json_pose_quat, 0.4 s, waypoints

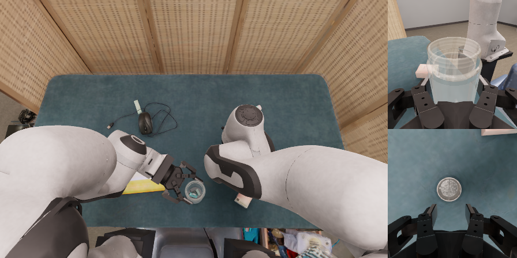R 413 -118 82, 0 2 -100, -86 51 1, 44. L 242 -5 132, -38 -86 -35, -91 41 0, 64. Camera 173 -8 883, 37 3 -93, 10 -100 0
{"right": {"position": [0.413, -0.118, 0.082], "rotation": [0.005, -0.496, 0.869, 0.007], "gripper": 0.044}, "left": {"position": [0.242, -0.005, 0.132], "rotation": [0.480, 0.445, -0.689, 0.311], "gripper": 0.064}}

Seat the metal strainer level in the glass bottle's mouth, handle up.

{"right": {"position": [0.418, -0.121, 0.077], "rotation": [-0.003, -0.484, 0.875, 0.001]}, "left": {"gripper": 0.024}}
